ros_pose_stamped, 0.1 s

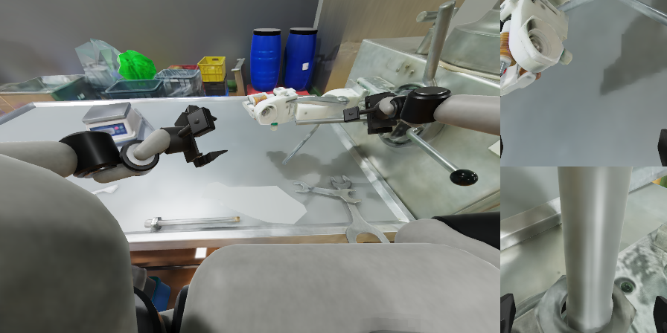R 587 -381 268, 65 -28 -71, 75 5 66, 83. L 419 145 318, 63 -69 -34, -70 -31 -64, 89. Base. Camera 64 59 566, 70 0 -72, -1 -100 0
right_pose: {position: {x: 0.5872, y: -0.3808, z: 0.2675}, orientation: {x: 0.673, y: 0.633, z: 0.153, w: 0.349}}
right_gripper: {position: 0.0827}
left_pose: {position: {x: 0.4190, y: 0.1453, z: 0.3182}, orientation: {x: 0.574, y: -0.585, z: 0.572, w: 0.022}}
left_gripper: {position: 0.0887}
base: {forward: 0.0000, left: 0.0000, turn_left: 0.000}

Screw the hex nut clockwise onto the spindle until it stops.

right_pose: {position: {x: 0.5869, y: -0.3790, z: 0.2665}, orientation: {x: 0.682, y: 0.655, z: 0.107, w: 0.307}}
right_gripper: {position: 0.0840}
left_pose: {position: {x: 0.4191, y: 0.1453, z: 0.3181}, orientation: {x: 0.575, y: -0.585, z: 0.572, w: 0.022}}
left_gripper: {position: 0.0899}
base: {forward: 0.0000, left: 0.0000, turn_left: 0.001}
